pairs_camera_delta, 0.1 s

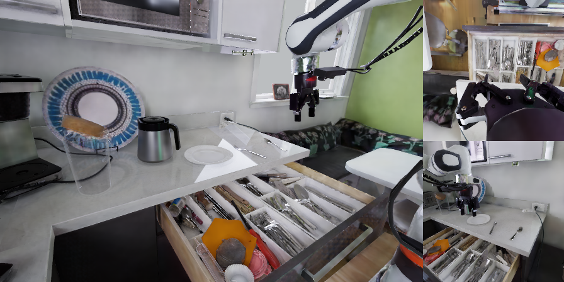R 351 -81 766, 12 96 26, -81 24 -53, 87. Camera 382, 4 -94 -32

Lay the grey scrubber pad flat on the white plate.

position x=-8 y=+9 z=-6 rotation rx=+0.6 ry=+1.8 rz=+0.6 grip=+1
